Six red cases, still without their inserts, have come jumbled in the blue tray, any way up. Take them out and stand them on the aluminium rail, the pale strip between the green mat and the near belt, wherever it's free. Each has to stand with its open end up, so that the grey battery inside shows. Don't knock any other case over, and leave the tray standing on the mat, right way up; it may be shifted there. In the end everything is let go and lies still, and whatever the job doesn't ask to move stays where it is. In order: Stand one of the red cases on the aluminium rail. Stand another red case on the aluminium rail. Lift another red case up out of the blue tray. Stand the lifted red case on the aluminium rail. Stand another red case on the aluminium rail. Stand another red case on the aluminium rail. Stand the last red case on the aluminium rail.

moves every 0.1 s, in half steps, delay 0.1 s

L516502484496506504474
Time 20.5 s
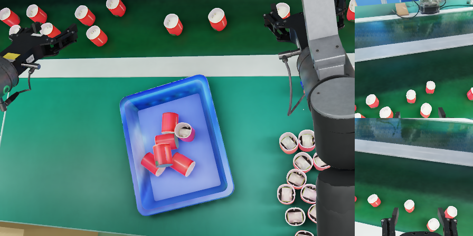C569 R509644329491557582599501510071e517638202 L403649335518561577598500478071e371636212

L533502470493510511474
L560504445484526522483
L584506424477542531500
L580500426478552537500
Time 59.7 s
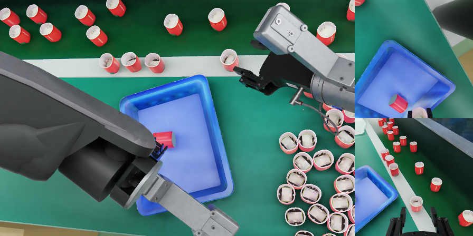C569 R487657315429550549557500582044e570589220 L444662272480597515440500420026e403542285

hold
L498490502
L498482502500498498490
L486484532502488486490
L469488558505480475490e405476495
L449492578508468465490e355486487
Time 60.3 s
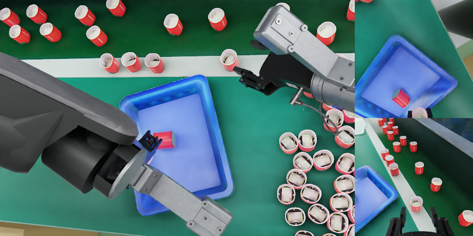C569 R487657315429550549557500582044e570589220 L443659276486598515444505417026e395540285

L441494583509462457490
L441498577507456453490
L444498571506454451490
L447498565506452451490e324580420
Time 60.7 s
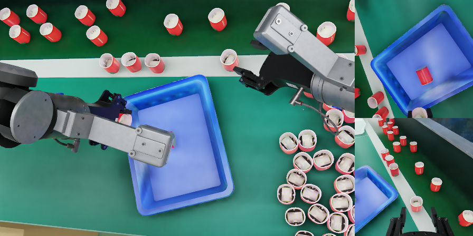C569 R487657315429550549557500582044e570589220 L434658293513597521472524407026e364542278

L445502561504452451490e338596402
L448506552502452447490
L448506554504454449490
L444508555502456451490e425572396
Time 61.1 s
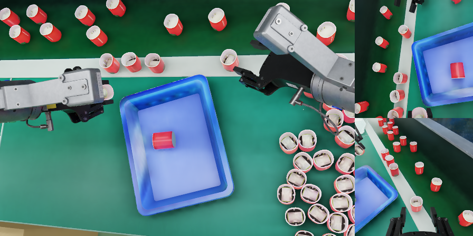C569 R487657315429550549557500582044e570589220 L425657306539586534512532406026e336557260

L442510553502456451490e443570404
L438512554500456450490
L438514552500460450490
L432516558502464449490
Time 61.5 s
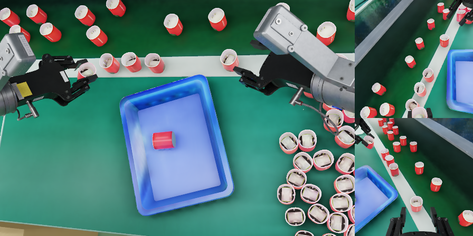C569 R487657315429550549557500582044e570589220 L416656317556566550549522416026e326568244

L428522559502468449490e499532492
L442534539500478464490e505534505
L462542521497484478490
L487548506498492486490
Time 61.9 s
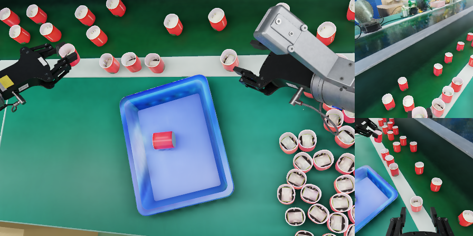C569 R487657315429550549557500582044e570589220 L404659328563546563569504428026e325573243

L496554500499496492490
L498550496
L498538496
L498520498500498500519
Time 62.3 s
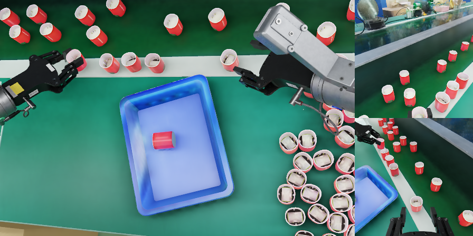C569 R487657315429550549557500582044e570589220 L404667328564542564571500430026e328577248

L498510498500498500519
L498506498500500500514
L498504498
L500504498
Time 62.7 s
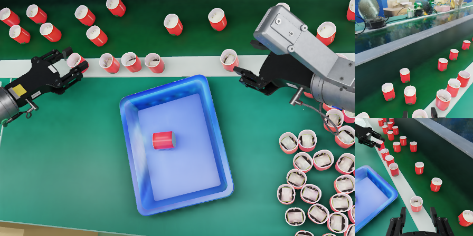C569 R487657315429550549557500582044e570589220 L403669328563542565571500430043e328578249

hold
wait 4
L493480495
L489458489
L488440485512512517500
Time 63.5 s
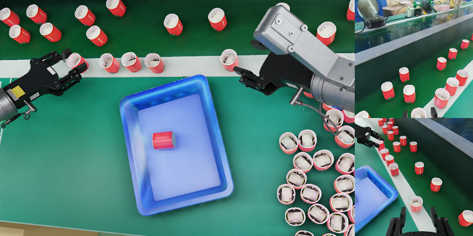C569 R487657315429550549557500582044e570589220 L403667327563543564571500430043e327577247

L494434481524524531500
L507450477533532540500
L525470471536538546500
L535484468538544548500
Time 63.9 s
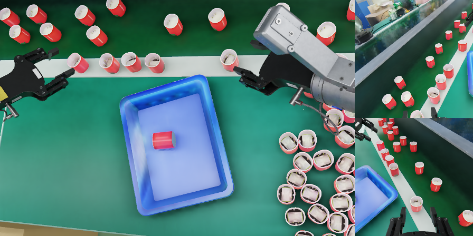C569 R487657315429550549557500582044e570589220 L403659321565548559552530420043e323571238

L533486470540546548500
L531492472540548546500
L531492472539550544500
L529494472539550544500e499504492
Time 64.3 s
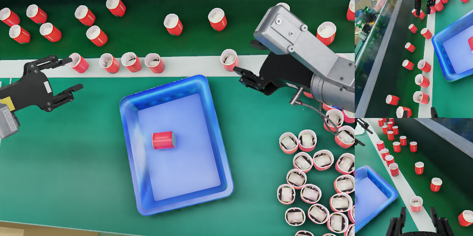C569 R487657315429550549557500582044e570589220 L409657314566556551505564423043e323570236

L529494474539552542500
L529496472539554538500
L529498472541556538500
L531496476540558536500
